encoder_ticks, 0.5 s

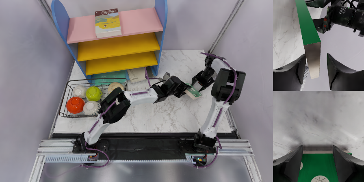R joints -16 130 100 -61 2 39, 397 -389 18, 0 -1 -100, -80 -60 1, 60. L joints -60 132 100 4 -6 -93, 313 -270 133, 52 -71 -48, 29 -38 88, 41. Camera -109 14 859, 50 3 -87, 0 -100 -3
1871,3525,3187,1359,2066,2491,60,1364,3551,3184,2094,1980,995,41

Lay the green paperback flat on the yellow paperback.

1871,3525,3187,1359,2066,2491,60,1365,3571,3177,2079,1982,997,40
